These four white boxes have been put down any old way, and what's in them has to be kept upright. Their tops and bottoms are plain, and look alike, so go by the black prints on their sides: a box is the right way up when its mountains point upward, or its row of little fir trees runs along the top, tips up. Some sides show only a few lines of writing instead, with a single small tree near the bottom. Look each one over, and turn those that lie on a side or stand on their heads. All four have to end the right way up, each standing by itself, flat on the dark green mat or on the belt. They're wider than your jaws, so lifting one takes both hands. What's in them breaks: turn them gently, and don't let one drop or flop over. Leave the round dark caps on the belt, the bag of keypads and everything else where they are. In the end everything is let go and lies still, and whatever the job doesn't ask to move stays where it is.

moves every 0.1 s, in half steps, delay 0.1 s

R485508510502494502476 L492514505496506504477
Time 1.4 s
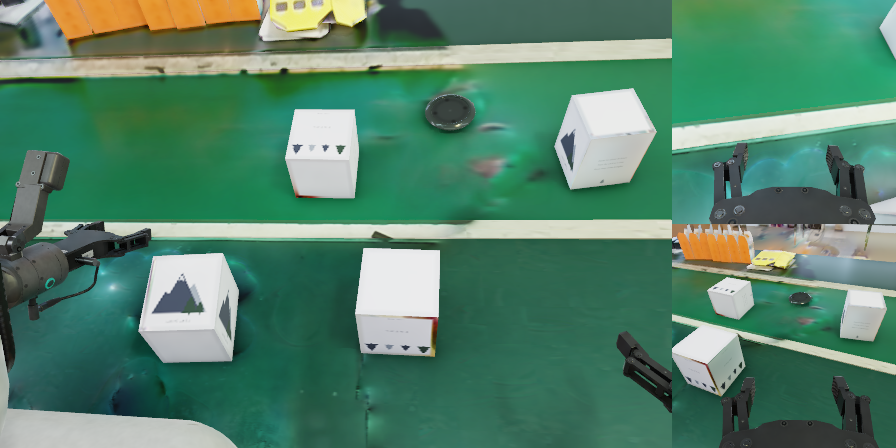C552 R563621309473525593596500527072e523632200 L407659373523559577597496474073e372649251

R470518521502490504476 L485528510493510509477
R447528535503480508484e519484490 L474540517489518515485
R430532545505474508500e533478489 L470546521486524518500
R409540553501468506500 L465538532484532522500
R395536559501464506500 L471526535480540522500e387416600
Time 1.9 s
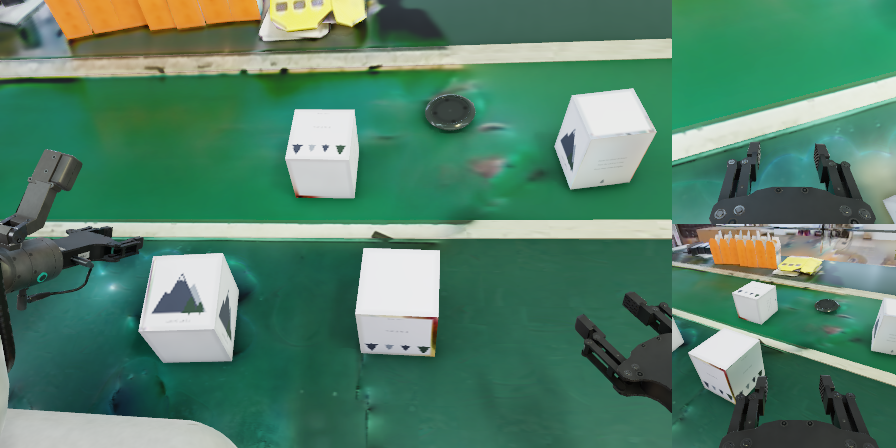C552 R551627316459521589591502542049e528630200 L404667376529568567591502459050e360643260

R387522557498460500500e571484525 L479496536482544520500e395394613
R385514554495460494500e585472530 L485474536481546516500
R380514542491458487500 L501450528483548508500
R379510538488458481500 L506436521484546504500
R377510534485458473500 L517430504485544495500
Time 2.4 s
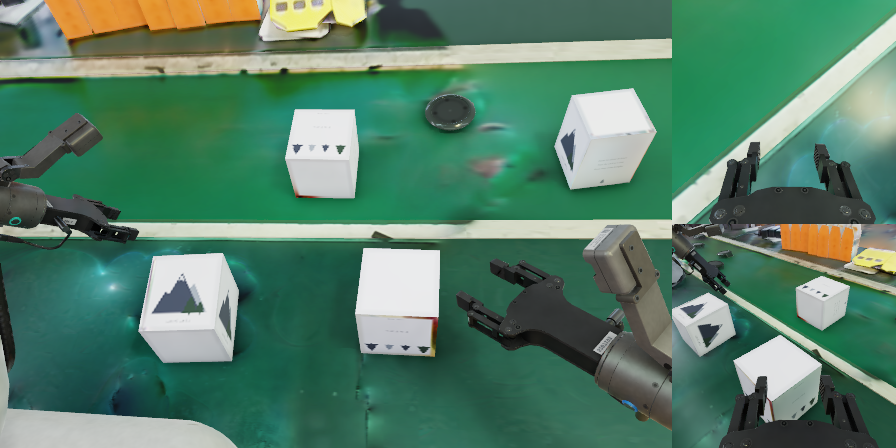C552 R523632330433527569572502570049e546626210 L404664381545581537565499424050e340620285

R376514530483458470500e607446602 L523432492485542489500
R392518521485462471500e595438605 L522450480487534489500
R409526515485466473500 L520466476491526489500
R429526511486474477500 L515484470491518489500
R445524510488480481500 L511492473493514491500e488474503
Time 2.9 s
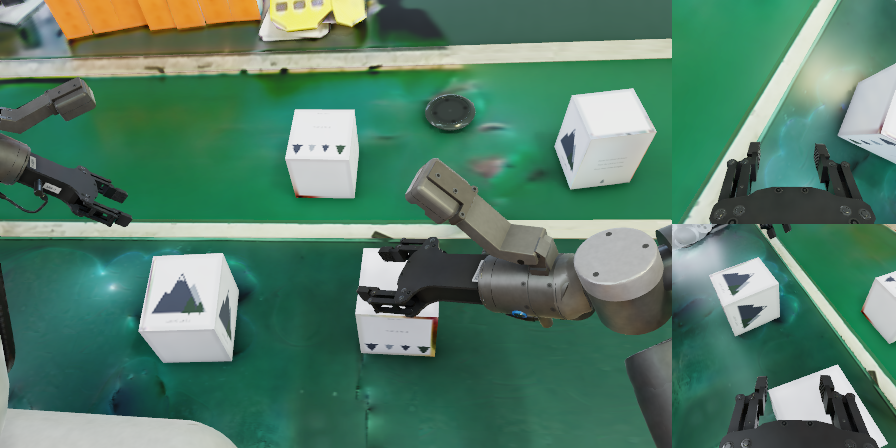C552 R497637336425553540546499589049e566615234 L410651376560579511537484408050e339607296

R441530512488478479500 L510500463493516489500e486472497
R433536513486472477500 L506506457491516489500
R421542516484470478500 L508518443489516487500
R415550518482468478500 L509526433488516485500
R415556516480468478500 L507540425488516483500
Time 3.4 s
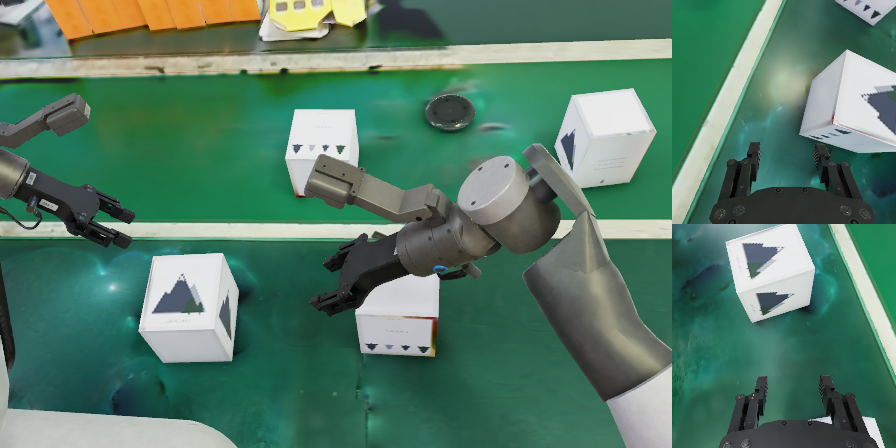C552 R481647339431571515526505597049e565616262 L414652365570571495521474406050e336604294

R419562516478468476500e443482636 L504546423488516483500e481496474
R425566516480470478500e438472623 L500554422488514485500e481492476
R435568516480474480500 L497560426489512489500
R451554511484480485500 L498550440491508491500
R465540510489486489500 L497540452493506493500
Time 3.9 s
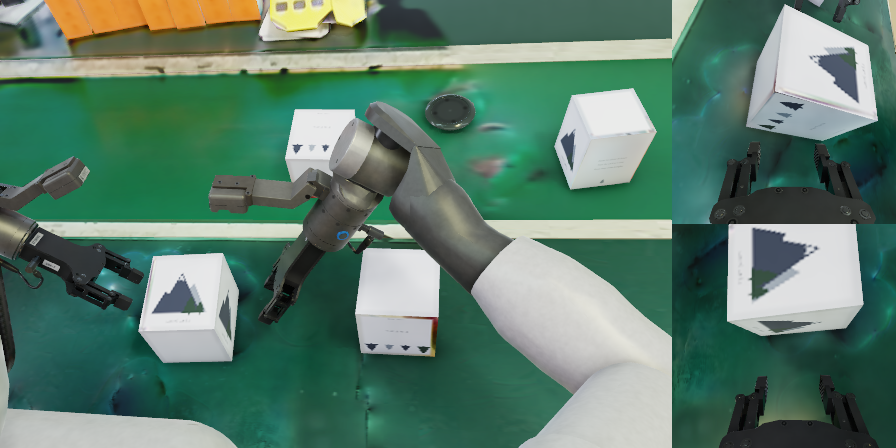C552 R462663342445582485503520598049e550614291 L415663347578560480504464407050e333605288

R484522506493492495500e477478532 L496522476
R494506503e498480516 L497510490
R504502504
hold
hold
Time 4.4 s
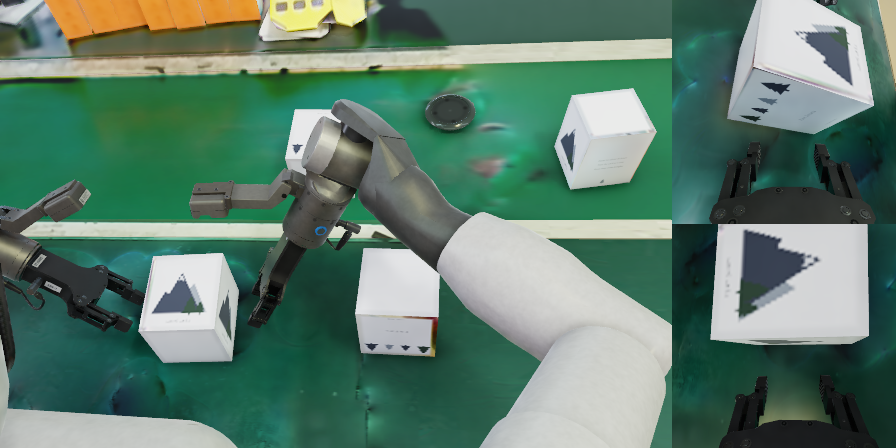C552 R458666343449583479498524597049e544611298 L415667342579557478501462407050e333606287

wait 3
R492498501 L508500501
R478498502 L522498502
R472496501 L528498501
R472496501e492476519 L530494501
R474498503500500498500e494470521 L528496503
R482500502 L528496503e506492518
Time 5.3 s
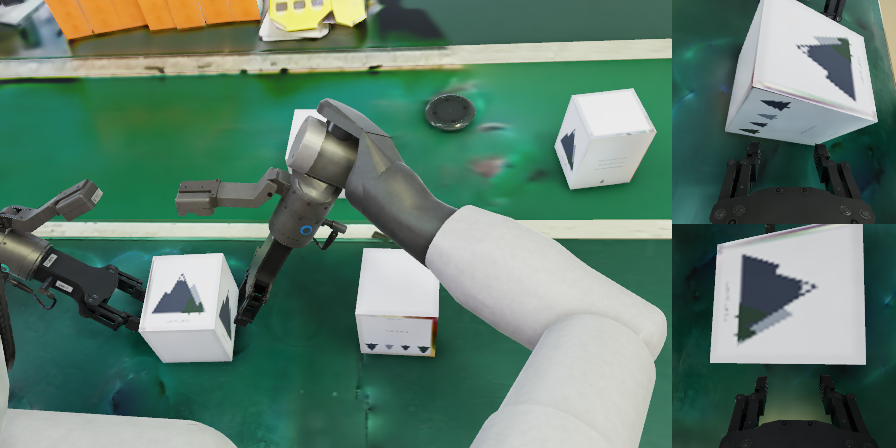C552 R453666343448583479499524597049e542609300 L420667342579557478502461408050e334607288

R484498498 L520494502500502498500e502486516
R485496495 L514492501
R485496493500496502500e501478510 L512492501502502498500
R483494492500496504500e503474512 L518490500
R487492491 L520488498
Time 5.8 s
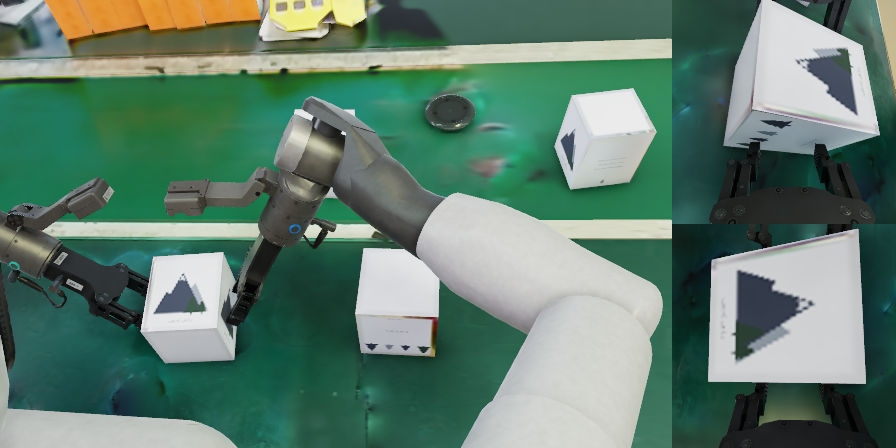C552 R451666344449584479499524597049e541606303 L423667342579557477501461408050e334606290

R485490489500494504500 L520488498501502494500
R485488489500494504500 L520484498501502494500
R485486489500496504500 L518482498501502494500e499486510
R483478490e501476510 L518474498e497480510
R481472490498496504500e501470512 L514470499
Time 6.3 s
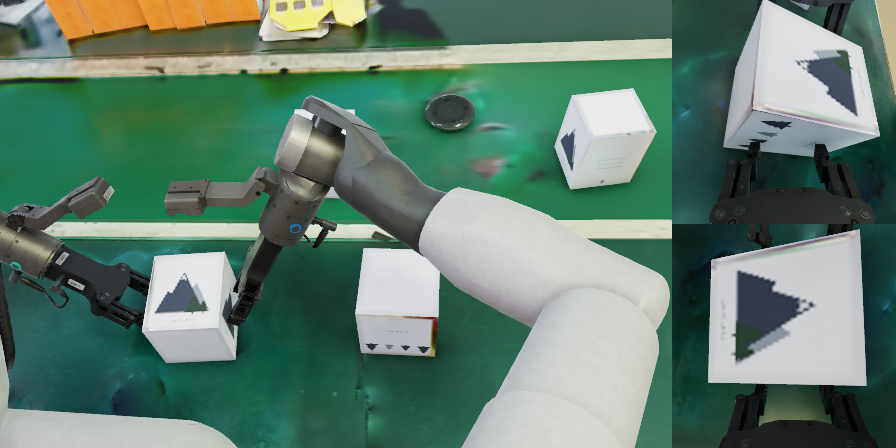C552 R451665344450584479499524597049e542603304 L423666342579556477501461408050e334605290

R485466491500494504500 L516464498
R485464489500494504500 L516462496
R485474489498496504500 L516470496
R483484490498496504500 L516478498
R483488490498496504500 L516484498
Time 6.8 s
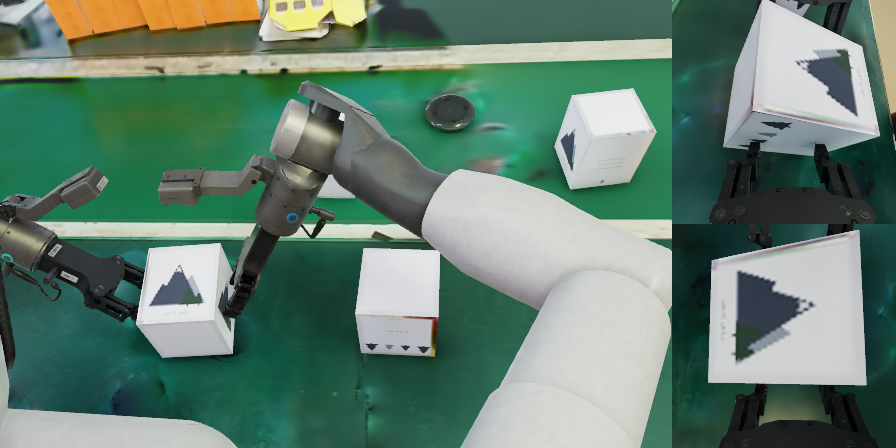C552 R451661344450584479499523597049e543599305 L423661342579557477501461408050e333602290

R483488490498496504500 L516484498
R483488490498496504500 L516484498
R483490490498496504500 L514486499
R483490490498496504500 L514486499
R483490490500496504500 L516486498
R483490490500496504500 L516486498
R483490490499496506500 L516486498
R483490490499496506500 L516486498
R483490490498496504500 L516486498
R483488490 L516486498
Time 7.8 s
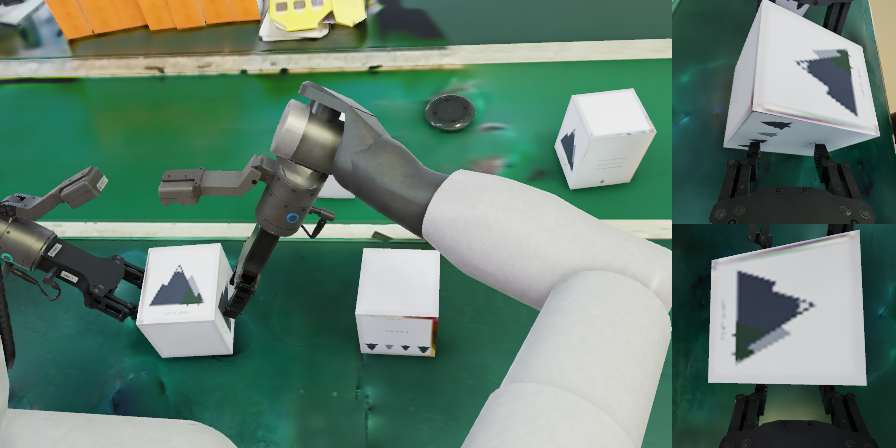C552 R451661344450584479499523597049e543599305 L423661342579557477501461408050e333602290

R483488490 L516486498
R483490490500496504500 L516486498
R483490490500496504500 L516486498
R483490490498496504500 L514486499
R483484490507496507500 L516480496510504497500
R483480490517496510500 L516476496520504498500
R483474488527496513500 L516472494530504497500
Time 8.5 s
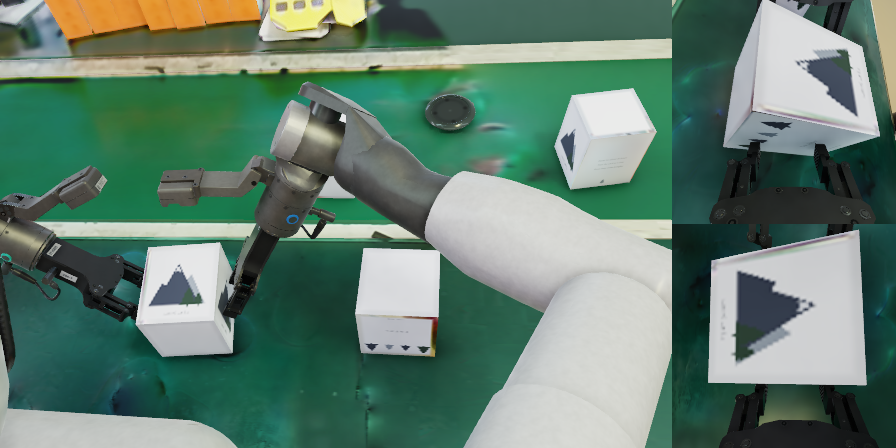C552 R451660344449584483499519598049e545599303 L423661343579558480501465406050e332601289

R482472486534496517500 L515470492534502497500
R480472484536494517500 L515472490536504496500
R480472482536494517500 L515474490536504496500
R478474482534494517500 L515476490536504496500
R478476482534494517500 L517476490538504496500
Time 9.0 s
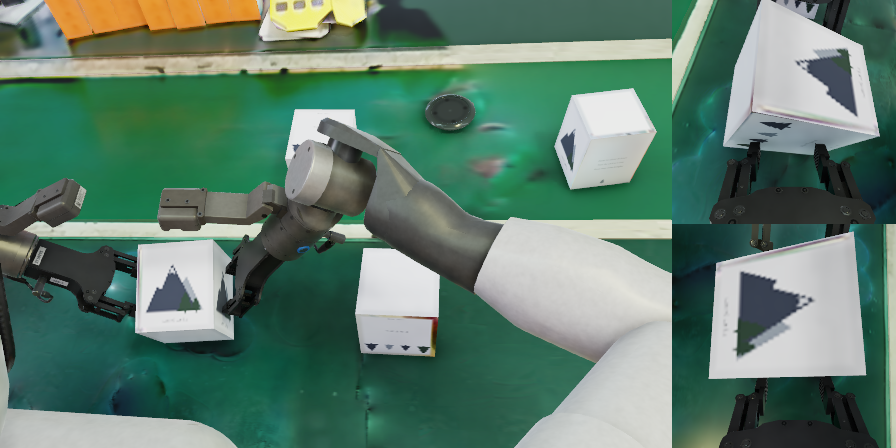C552 R451656344441580509499489599049e555603293 L423657343578562498501495400050e326595281

R478478482536492515500 L517478492538506496500
R480480482536492515500 L517478490536506496500
R478480482536494515500 L517480490536506496500
R478482480535494513500 L517482490536506496500
R478486478535492511500 L519486488536506496500
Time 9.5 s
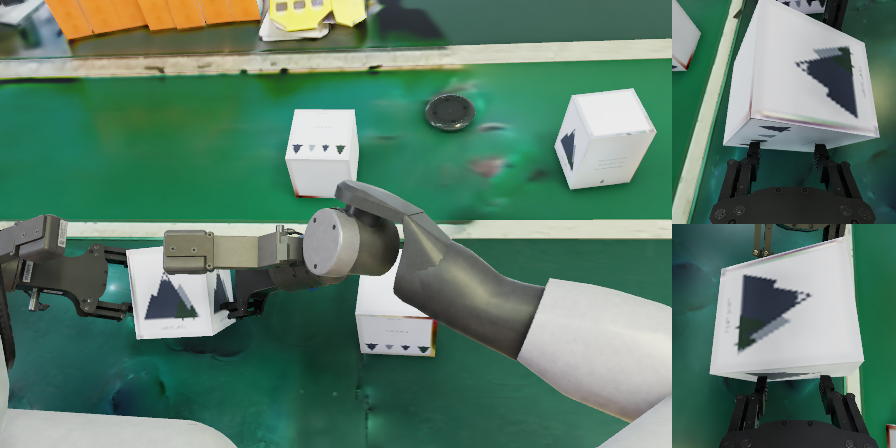C552 R451653345434568533501456590049e562606282 L423654345578560518500529404050e323589273

R478490478535492511500 L519488488534508497500
R478492480535494511500e508524461 L519490486534508499500
R478492480535494509500e504526463 L521490486536506498500
R480494480533496509500 L523492486536504498500
R480496480535496507500 L523492486534504501500
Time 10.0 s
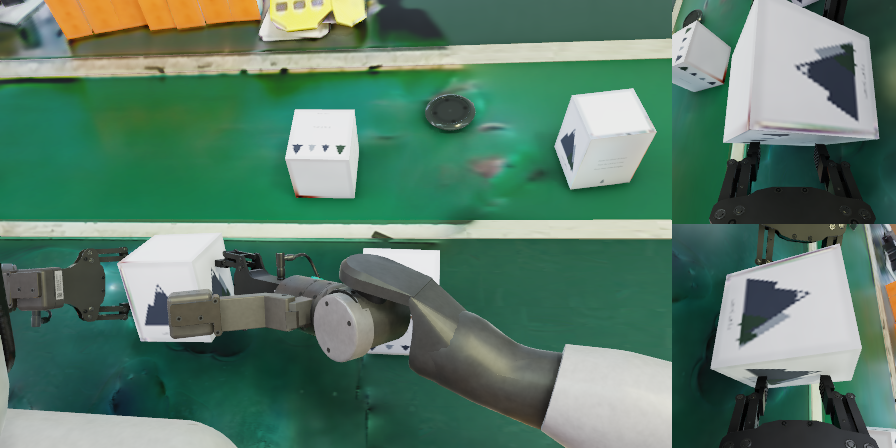C552 R450652344431550552502429570049e566609272 L422653347576553537497559420050e321585269

R480500480535498505500 L524496481532502501500
R480500482533498505500 L524498483532502501500
R482498482519496504500 L524498480518504498500
R484498485512496503500 L524496480512502497500
R485494489518498502500 L524494483518500498500
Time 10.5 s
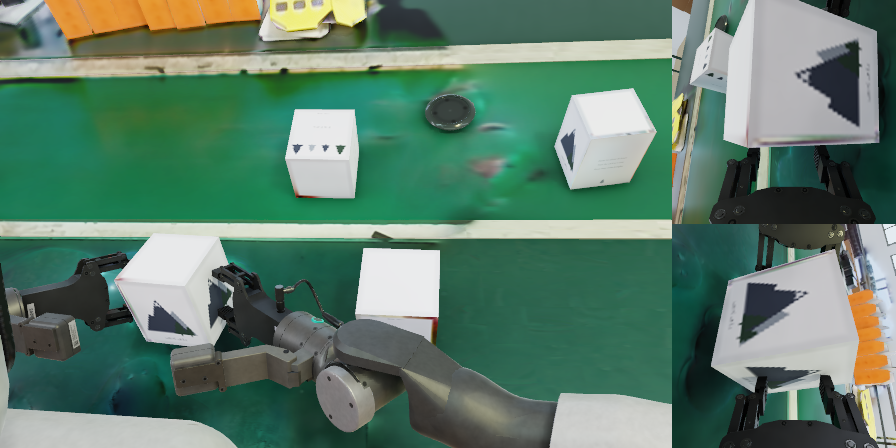C552 R449653343431534564503413550049e566612268 L422655347573545552495578438050e321584267

R483500488520500502500 L524498483520500500500
R483498490514500503500 L524498483512502499500
R483498492512498503500 L524498483510500497500
R485494493516500502500 L525496485514498497500
R485498491516500500500e489524491 L526498481516498498500
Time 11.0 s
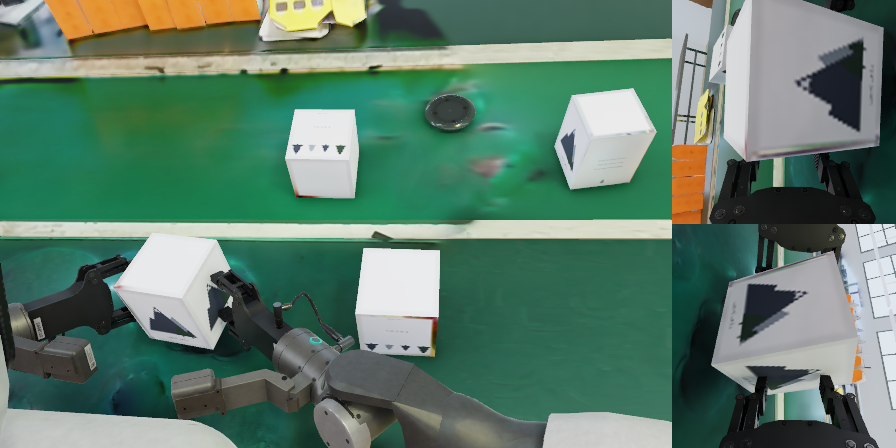C552 R449654343433525570503407536049e565615267 L422655348568539562495587450050e321586267

R483498490516500500500 L526498481514498499500
R485496493516502502500 L526498483512498497500
R485496493516500502500 L526498483514498497500
R485496493510498503500 L526498483508500495500
R485492493 L526498481499504494500
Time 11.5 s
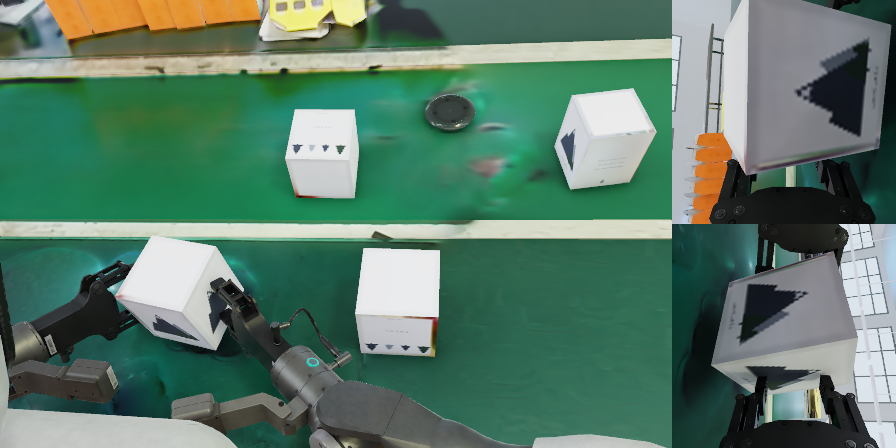C552 R449656342435517574502403524049e563619265 L422657348563532571496593463050e322589268

R485486493 L525492485499506494500
R483486494 L525492485499506494500
R483486494 L524492483499506494500
R483486494 L524490483499506494500
R483486494 L525490485499506494500
R483486494 L525490485500506496500
R483486494 L525490485500506496500
R483484496 L525490485499506494500
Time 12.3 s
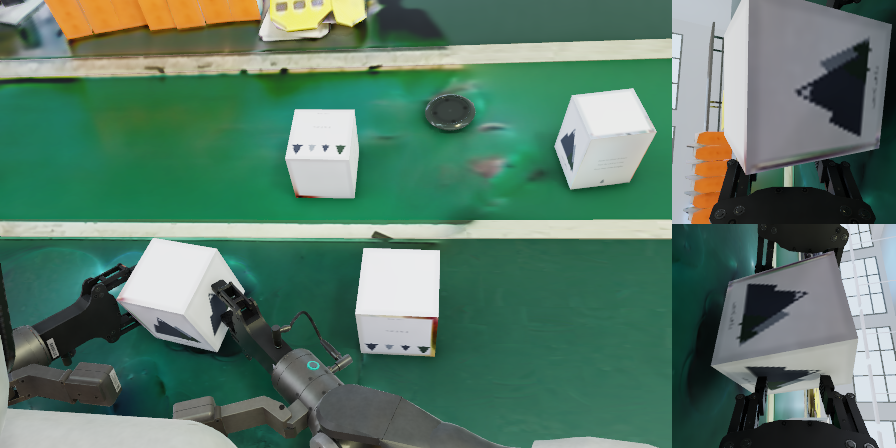C552 R449657342435517574501403523049e563619265 L422657348562532571496593463050e322590269

R483484496 L525490485499506494500
R485484495 L525490485499506494500
R485484495 L525490485499506494500
R485488495 L525492485498506496500
R485490495501498506500 L525494485498508496500
R483492496499498508500 L525494485498508498500
R483492496499498508500 L523492488498506498500
R484490498501498508500 L523490490498506498500
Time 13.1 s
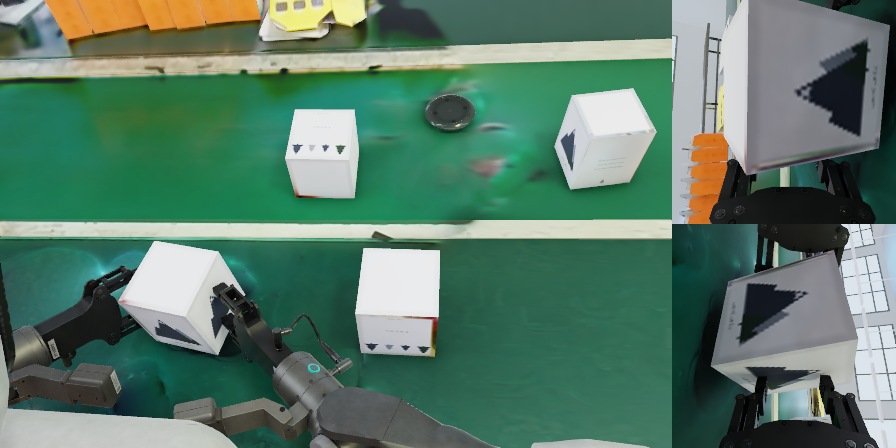C552 R449658342436517575503403525049e562620265 L422659347563534570494592461050e322590269

R484490498501498508500 L523490488498506498500
R484488498501496506500 L523490488500506496500
R484488498501496506500 L523490488500506496500
R484490498501498508500 L523490488500508496500
R486492497501498508500 L523492488498508498500
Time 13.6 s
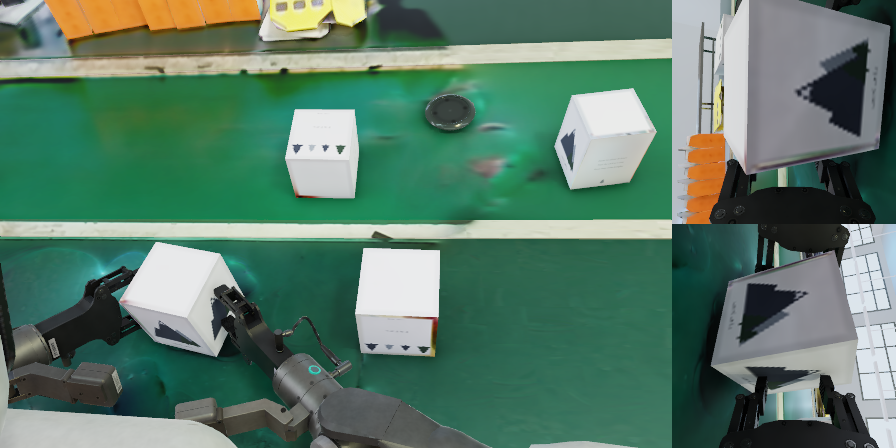C552 R448660342435517575505404526049e562621264 L422659348562536570492591460050e322590269

R483492496501498508500 L523492488498508498500
R484490498501498508500 L523492488498506498500
R484492498501498508500 L525492487498506498500
R486490497501498506500 L525492487500506496500
R486488497 L525492487499506494500
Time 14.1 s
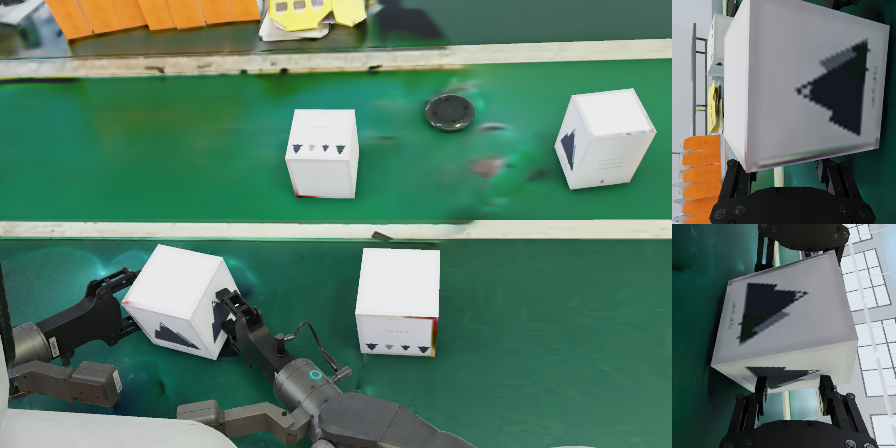C552 R448662341436516575508404527049e561622264 L421661348562539568489590458050e322590269

R486490497 L525494487499506494500
R484492498 L525496487499506494500
R484492498 L525496487499506494500
R483492496 L525498485499506494500
R500500500500500500500 L500500500500500500500
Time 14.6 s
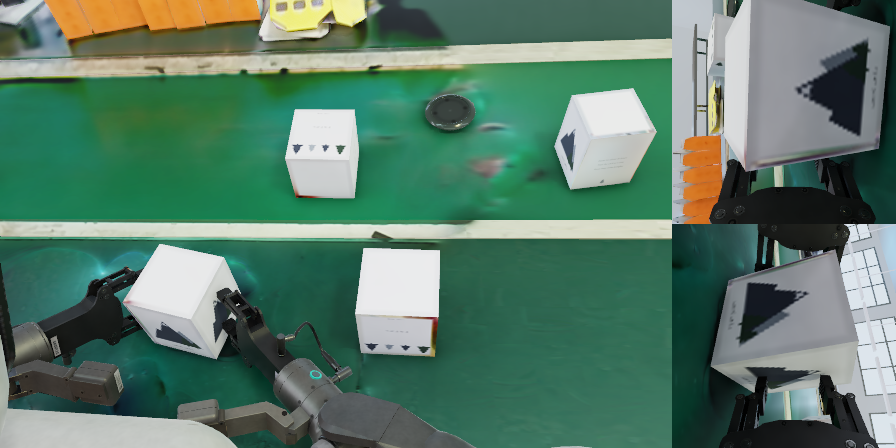C552 R448662342436516575509404527049e561622264 L421661348562538568489591459050e322590269

hold
R500498498
L504496500
R498500498 L504498500
R496502498 L504500500
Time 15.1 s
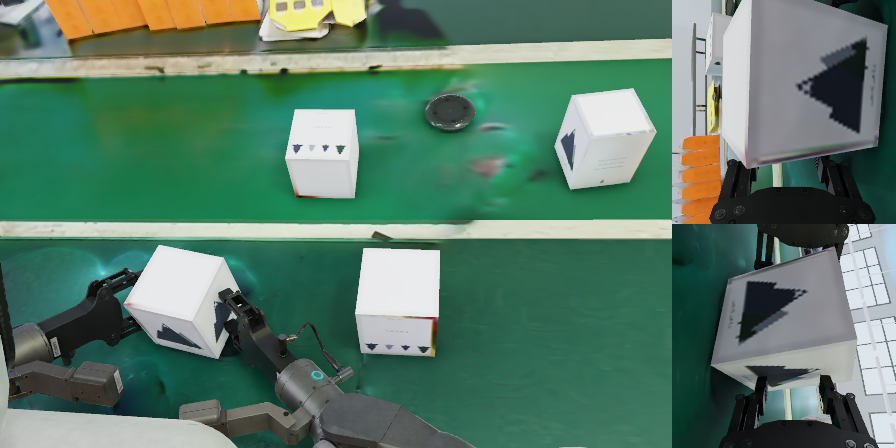C552 R449663342436516575508404527049e561622264 L421662348562539568489590459050e322590269

R498502498 L502502500
R500504498 L500504500
R510500497 L488500503
R522498496 L478498504
R526494495 L471496507
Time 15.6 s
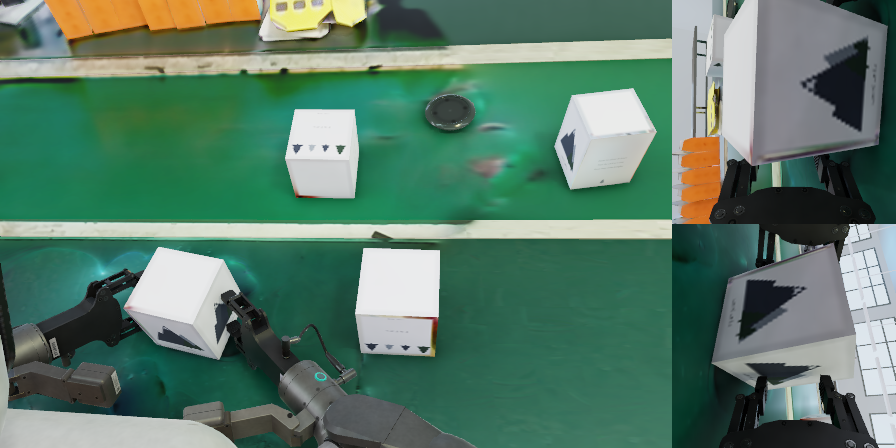C552 R450663342436516575509404527049e561622263 L421662348563538568489590459050e322590269

R522492496 L469496511
R512494497 L481498510
R502496500 L489500507
R498498500 L494498505
L494500505
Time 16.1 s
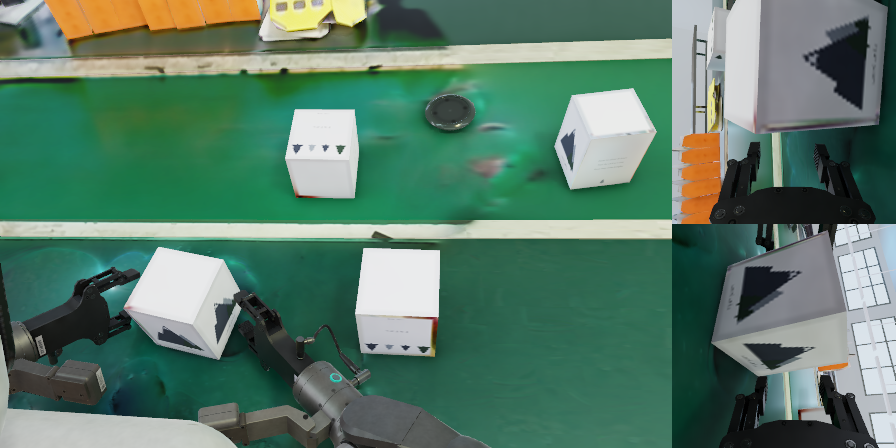C552 R454663341436516575508404527049e564619261 L417661348563539567489590458050e321587268

L496500504
L496500504
L496500504
L498498502
L498498502
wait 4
R501474486497496508500 L493474513496504496500
R501446472494492519500 L486448525491506493500
R524414461489486529500 L486412546485510491500
R542394458483482536500 L493392553477514488500
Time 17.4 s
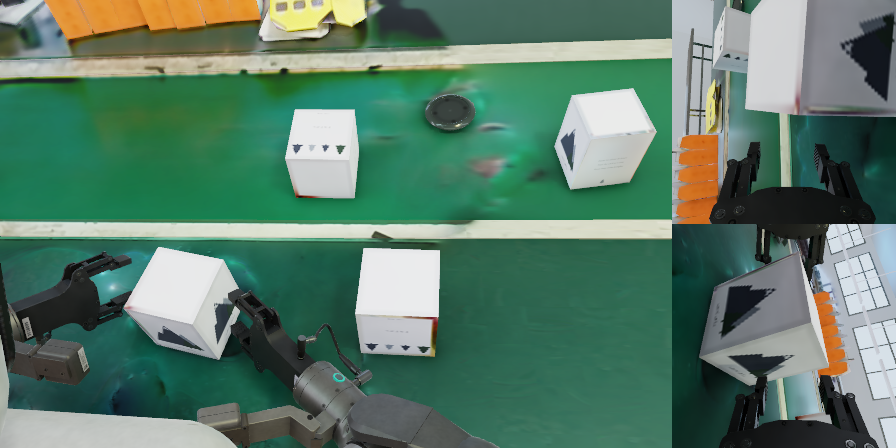C552 R454655336431512571517407532049e567614258 L415655351566541563491588453050e321584266

R576396474481482532500 L514386555477512490500
R595408486477480528500 L533400545475512492500
R619436506474484521500 L563422526471512493500
R628452517471486515500 L574438519471510495500
R636474529471488507500 L587460505470508497500
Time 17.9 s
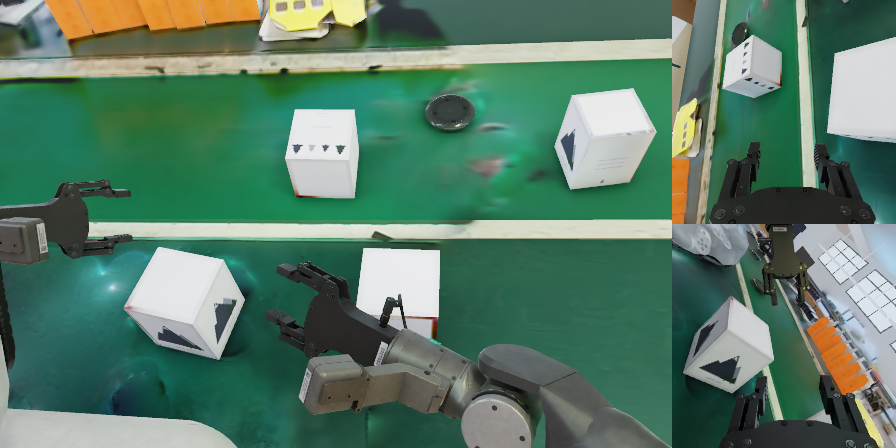C552 R474633330417505555533425558049e577589245 L423634360575550543491571431050e322586271

R636484533472490503500 L592474499470506499500
R630500533472494497500 L595490488472506501500
R622510532471494495500 L595500486472506503500e557558585
R616522533467494491500 L598518478468504505500e569558588
R616532535465496487500 L606528475467502507500
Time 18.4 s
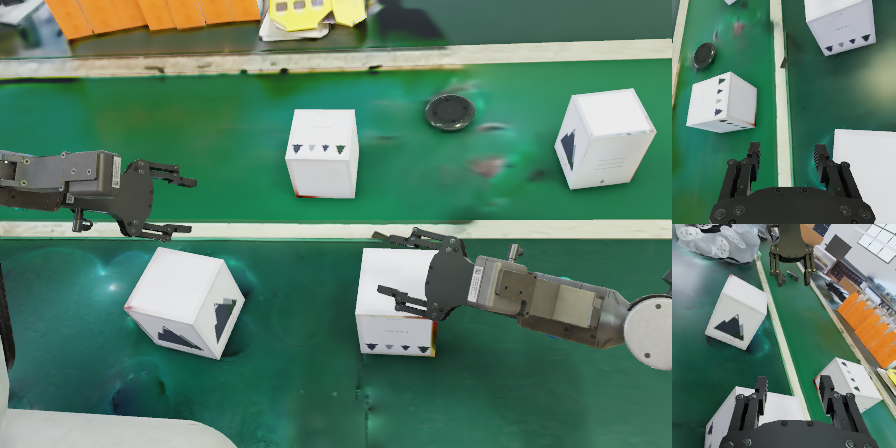C552 R505632336411518543528447580049e577582241 L445631358575561524487549414050e333599292

R607544529460496484500 L611548467463502512500
R599556526458496478500 L615560462461502514500
R574568517455498474500e494548537 L608576457460500518500
R555574509455500470500e492550539 L600586458460500520500
R524574496459500472500 L580588460464498522500
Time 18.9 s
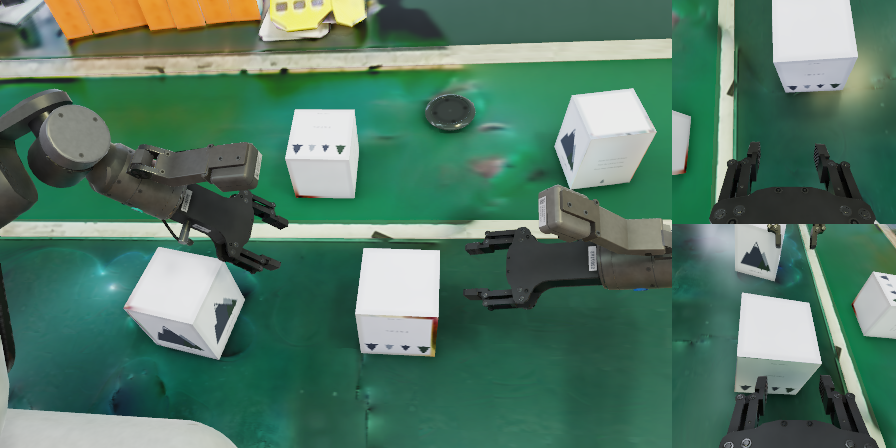C552 R528648340417549525516479596049e577589249 L471646350566575501485516402050e356608312

R503570490463500474500 L565586465468498521500
R488554485474498478500 L544568474476498517500
R484542485480498484500 L528552483483498512500
R489520491491498493500 L513526491491500507500
R496506496 L503510494
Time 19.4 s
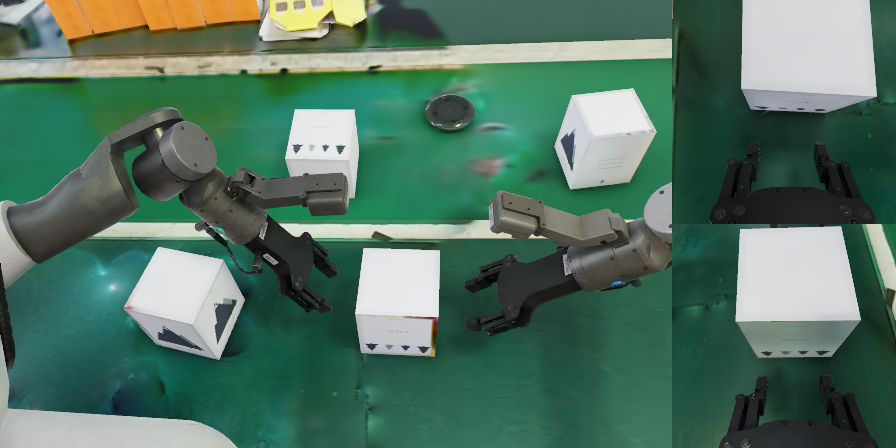C552 R528663337428569509514501599049e575595255 L483662344556582486486492401050e375612318

L500502498
L502504496
L502504496
L502502496
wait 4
R492498501 L510500497
R480498500500502498500 L524500496
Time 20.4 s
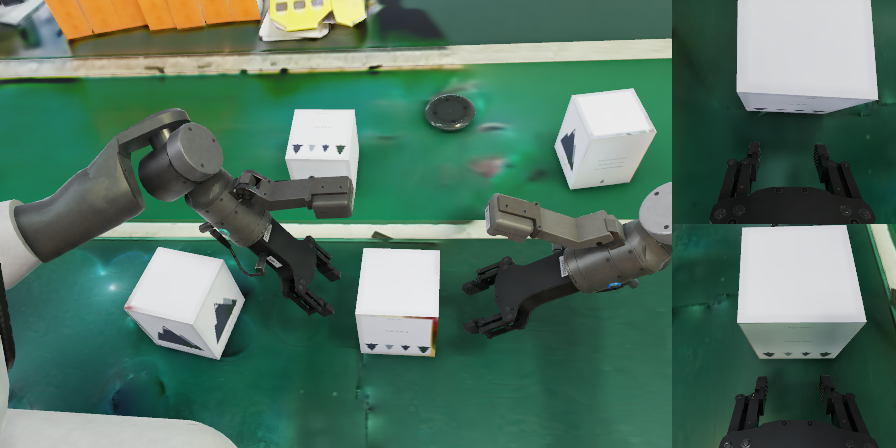C552 R528663337428569508513502599049e575595256 L484663344555582484486491401050e376612319

R474498503 L530500495
R474500501 L528500495
R474500501 L526498497
R474500501 L526498497502502498500
R480500500 L518496498
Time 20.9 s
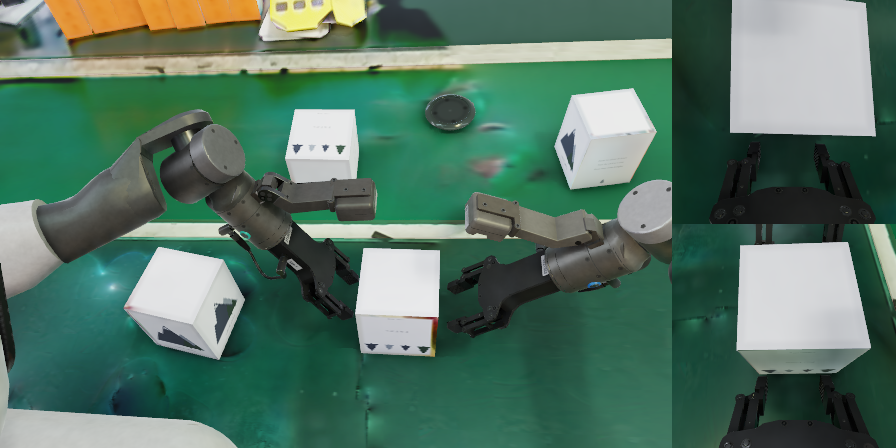C552 R522662338429570509515502599049e575595255 L491663342555582484486491402050e381612320

R482498500500498502500 L512496497
R484498502 L513494493500502498500
R482496502 L515492490
R480496500500498504500e501492508 L515490490500504496500
R480494500503496506500e501492508 L515488488500506496500
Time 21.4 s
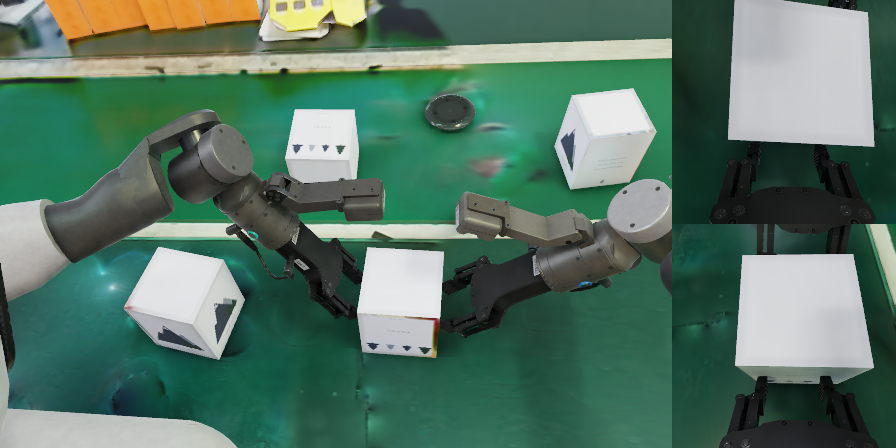C552 R521662338429570509515502599049e575595256 L492663342555582484486491401050e383612320

R482490500502496504500 L515486488502504496500
R482488500 L515484488502504496500
R482480500 L515476488499504494500e499486508
R482474500 L515468488499504494500e499482508
R480468502502496504500 L511462491502504496500
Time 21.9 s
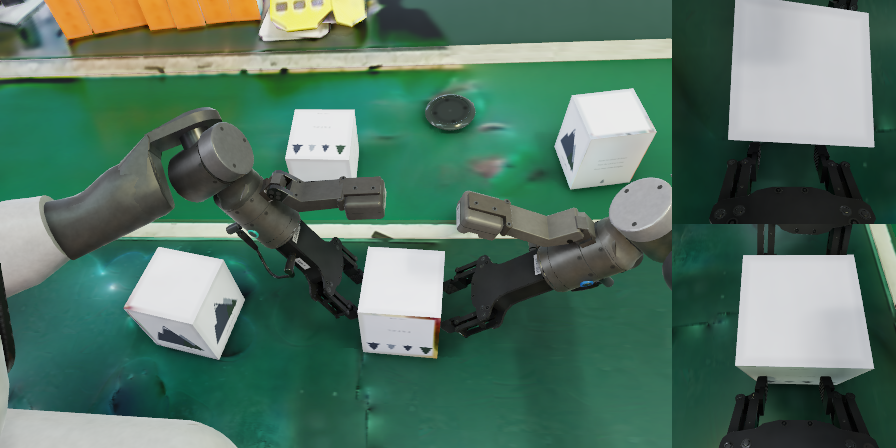C552 R521661337429570509515502599049e576593256 L493662342555582484485490402050e383611321

R480464500500496504500 L511460489502504496500
R480472502501496506500 L513468489502504496500
R480484502503496506500 L513480491501504494500
R480490502 L513486489499504494500
R480492502 L513486489499504494500
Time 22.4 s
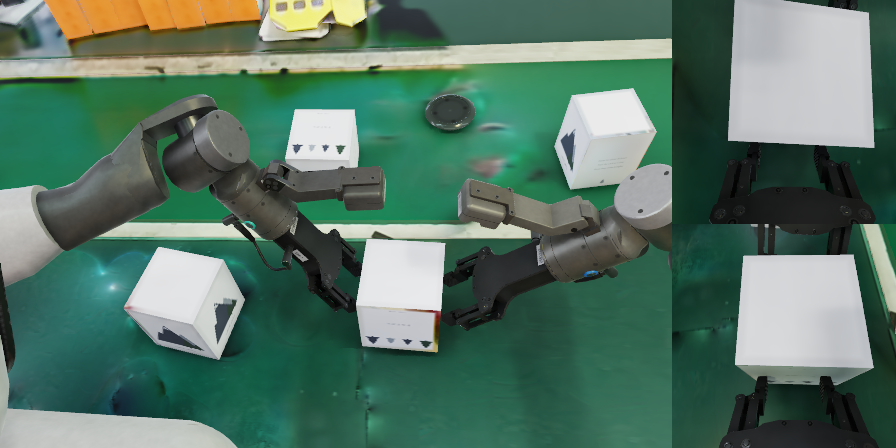C552 R521657337429570508514502599049e576592255 L492658342555582485485491401050e383609322

R480492502 L513486489500504496500
R480492502 L513486489500504496500
R480492502 L513486489500504496500
R480492502 L513486489500504496500
R480492502 L513486489499504494500
R480492502 L515486488499504494500
R480492502 L515486488500504496500
R480492502 L513486489500504496500
R480482498511500507500 L513478489507508491500
R480474496519504508500 L515470488517510488500
R479464488529504511500 L515458484524514483500
R476458484535506513500 L512452481530516479500
R476458480537506510500 L510450477530516477500
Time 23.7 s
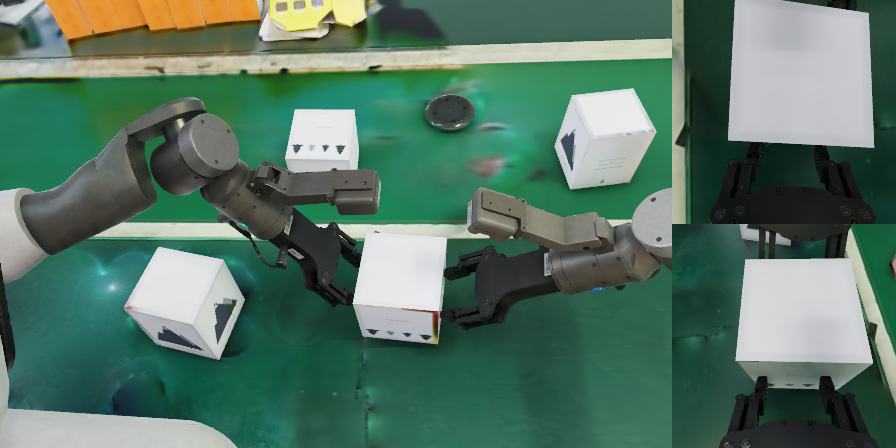C552 R520654337427566520518490598049e577588249 L493655343558581491482503402050e380609321

R474462478537504510500 L509454473530518477500
R474464478537502510500 L507456471530518477500
R474466477537502508500 L507456469530520477500
R474466477537502506500 L507458465528520475500
R472466477535500507500 L505462465528520475500
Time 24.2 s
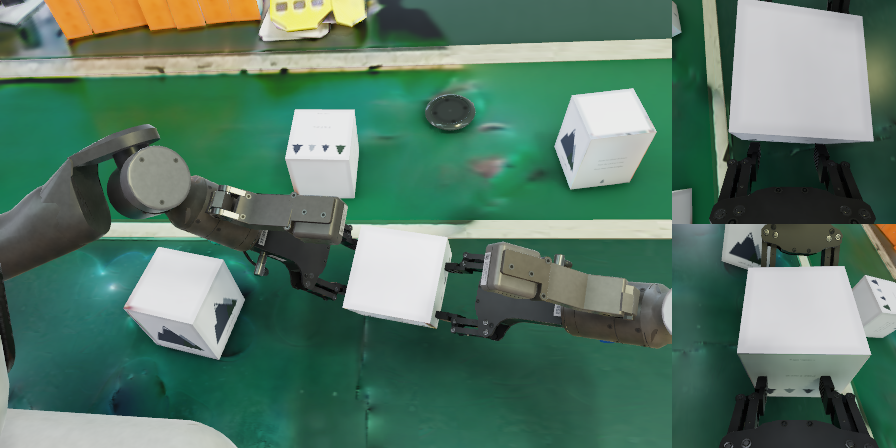C552 R519644333426548547526456586049e576573234 L492644342572569507474537411050e368610317

R470468477535498505500 L500466464528520475500
R470468477537498504500 L500466462528520475500
R469470475537498504500 L500470460528522477500
R469470475534496503500 L500472460526522477500
R470472477534494501500 L498474460526522475500
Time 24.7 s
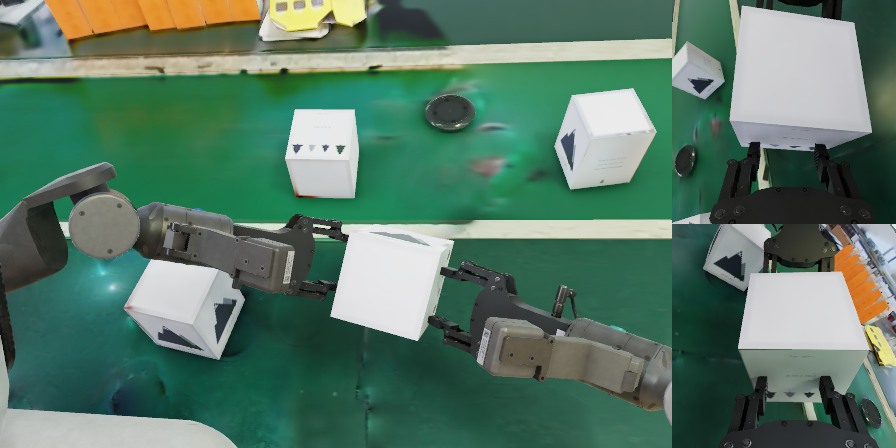C552 R516638328427531561526430567049e574566229 L491637339585551513472564429050e357612310

R470472479536494500500 L498476460526522475500
R470474479534494501500 L496478460526522477500
R472474479534494501500e501500506 L496478458526524477500
R474476480536492498500e503502510 L496480458526524477500
R474478480534492497500 L494486458524524480500
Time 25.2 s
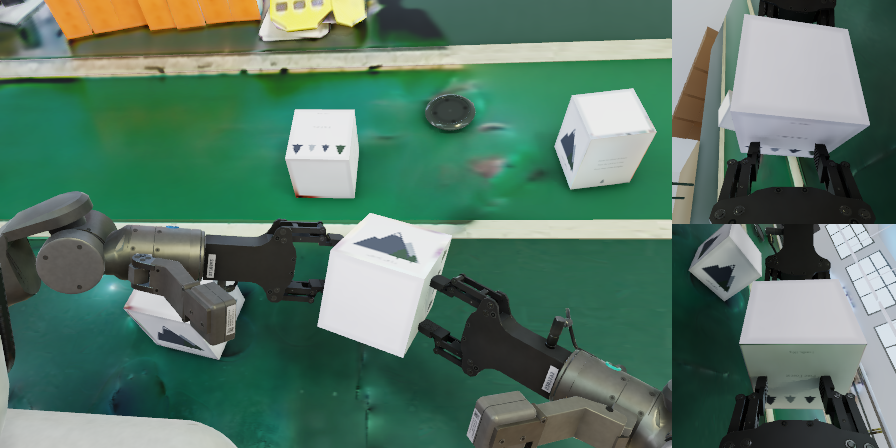C552 R512633323425514565521412542049e574566227 L488631334595530509477585453050e349612304

R474482480534490497500 L492490461524524480500
R474482482536490496500 L492490463526524481500
R476482484536490494500 L492492465526522481500
R476482484536490494500 L490494465526522481500
R478486484533488493500 L490498465524524483500
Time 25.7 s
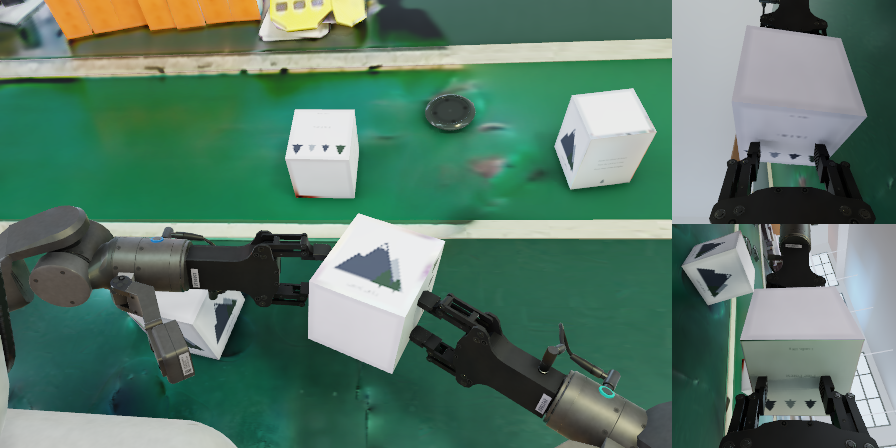C552 R509631318421500562511402514049e575568229 L485628329599513497487597481050e346613301

R479486486533486493500 L491500467527524485500
R479486488535486490500 L493500471529522487500
R479488488535486490500 L493502473529522487500
R479488488535486490500 L493504473529522489500e514522497
R481490488535484490500 L493506473529520489500e514520499
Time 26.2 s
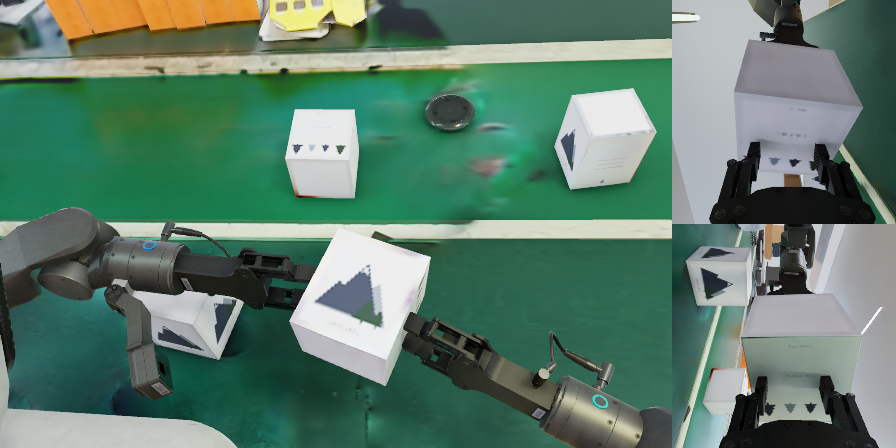C552 R506630314415494552500401489049e576571231 L483627325598503482498600507050e347614300

R481490488535482488500 L493508475529520489500
R481492490533482487500 L494510477529520493500
R481492492533482487500 L496510480532518495500
R481492492535482486500 L496510480532518495500
R481494492533480487500 L494512482532516495500
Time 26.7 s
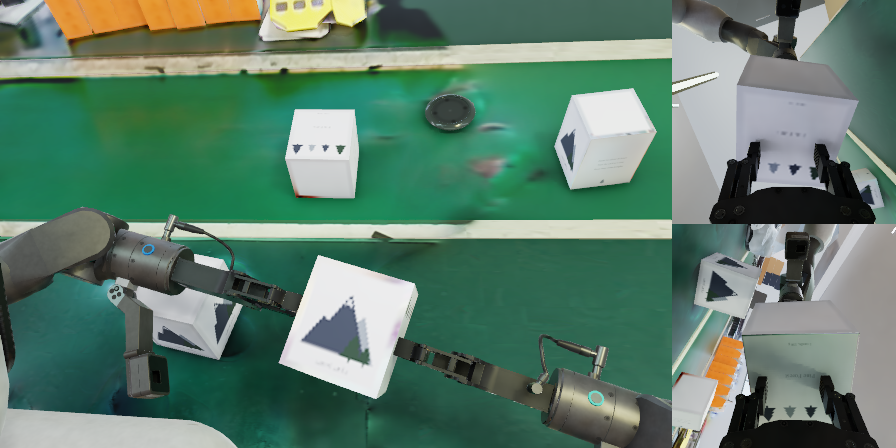C552 R503633311407496537488410459049e577575234 L480629319594504465510593537050e350616302

R481496492533480485500 L494514484532514497500
R483498492533480485500 L496516484532514499500
R485498493531480485500 L496518482532514501500
R485500495530478483500 L496520484534512503500
R485502495530478483500 L496520484534512503500
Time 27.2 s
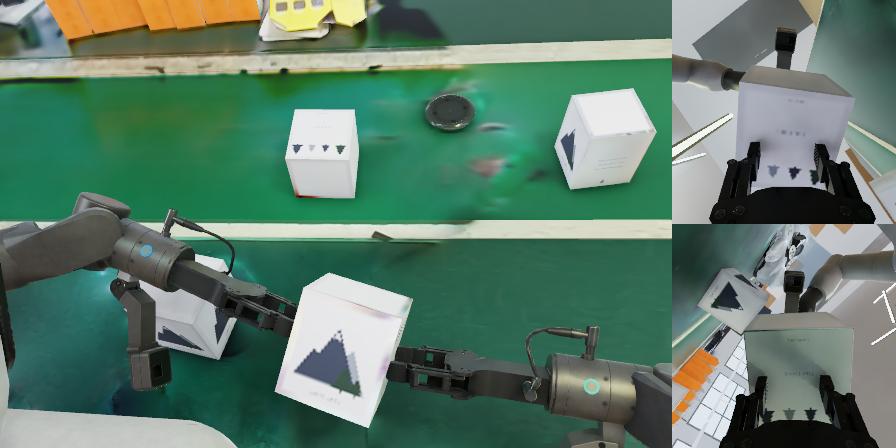C552 R502637308403506522481426435049e577577236 L478633316589514457518578560050e351614304

R485502495530480483500 L497522486532512503500
R485504495528480481500 L497524488533510505500
R484506498528480481500 L499524490533506507500
R484506498528480481500 L499524490533506507500
R484508498528480479500 L501524492533506507500
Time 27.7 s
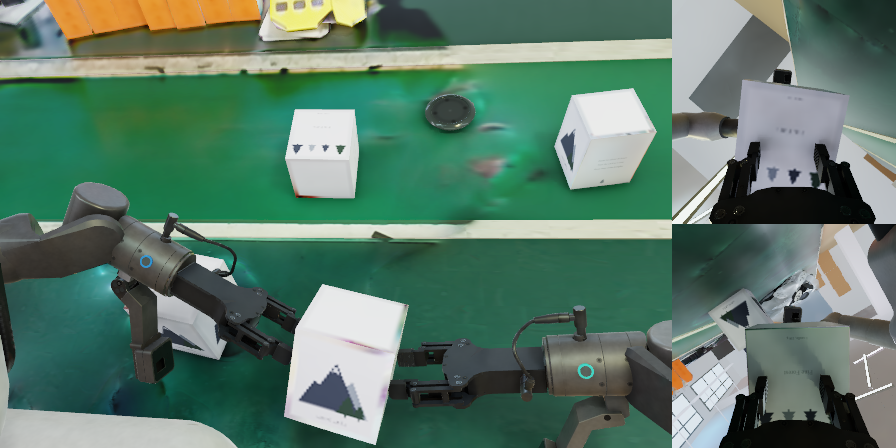C552 R503642308404524510478448417049e577578237 L477639314584531456520558579050e351611306

R484510500526480479500 L501524494533504507500
R482498498517486490500 L502512496520502504500
R482498498515488492500 L504510496519500504500
R484504498519486488500 L504516498523500506500
R483502496517486488500 L504516496520502504500
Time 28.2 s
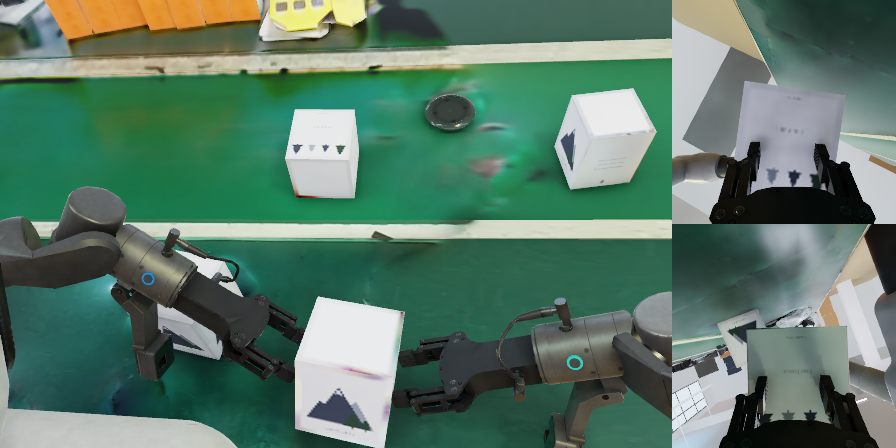C552 R503648308409540506480467408049e577578237 L477645312581545463519540590050e350609307

R483502496515486490500 L504512498519500504500
R484502498513488493500 L504510500517498504500
R482502498513490493500 L504508502517500504500
R481502496511490493500 L504508502514500503500
R481496494510490497500 L506504499510500501500
